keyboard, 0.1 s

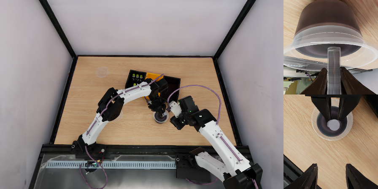R 180 810 301, -27 91 30, 73 -1 68, 36. L 130 893 367, 42 79 -44, 76 -5 64, 15. Camera 968, 0 87 49, 100 0 0

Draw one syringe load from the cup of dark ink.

L> x15
